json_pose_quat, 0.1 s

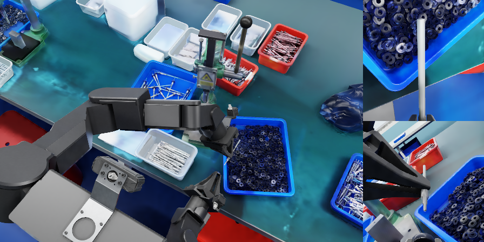R 352 -102 160, 100 -3 0, -3 -82 -57, 13. L 436 -103 170, -2 -53 -85, -3 -85 53, 6. Camera -81 -236 1137, 47 27 -84, 50 -86 0
{"right": {"position": [0.352, -0.102, 0.160], "rotation": [0.201, -0.671, 0.222, -0.679], "gripper": 0.013}, "left": {"position": [0.436, -0.103, 0.170], "rotation": [0.274, 0.962, -0.019, -0.005], "gripper": 0.006}}

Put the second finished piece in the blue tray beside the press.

{"right": {"position": [0.362, -0.105, 0.162], "rotation": [0.200, -0.667, 0.224, -0.682], "gripper": 0.000}, "left": {"position": [0.439, -0.104, 0.176], "rotation": [0.280, 0.960, -0.022, -0.005], "gripper": 0.000}}
